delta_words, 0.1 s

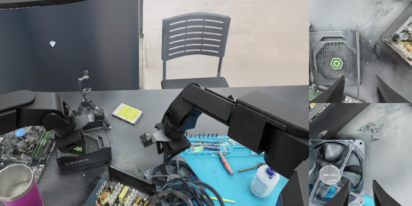R 53 686 470, -24 96 -14, -48 1 88, 32. L -186 635 463, 25 96 10, 30 2 -95, 45. Camera 761, 3 70 71, 100 -4 0

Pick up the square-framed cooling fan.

R left 1 up 4 away 2 tipaway 0 open 1 L right 1 down 4 near 1 tipnear 1 close 1
